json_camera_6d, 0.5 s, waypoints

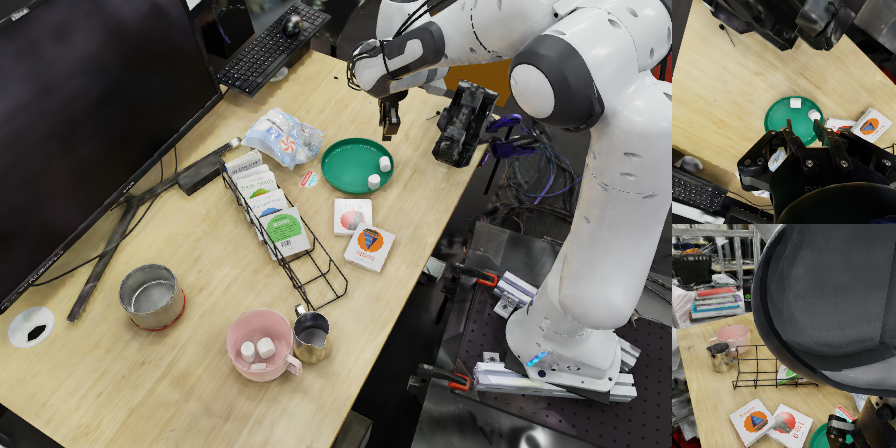R 116 -221 1250, -2 57 82, 10 82 -56, 43. Camera 1030, 1 -58 -82
{"arm": {"position": [0.116, -0.221, 1.250], "rotation": [0.995, -0.069, 0.077, 0.101, 0.820, -0.564], "gripper": 0.043}}

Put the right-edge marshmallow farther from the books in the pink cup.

{"arm": {"position": [0.116, -0.158, 1.349], "rotation": [0.995, -0.076, 0.068, 0.101, 0.826, -0.555], "gripper": 0.042}}
